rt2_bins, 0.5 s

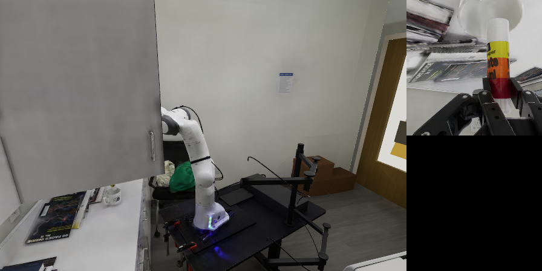R 435 -472 191, 72 16 -68, -21 98 1, 29. Camera 563 863 857, -51 -81 -29, -84 54 0

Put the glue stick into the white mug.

0 128 128 93 128 129 128 255
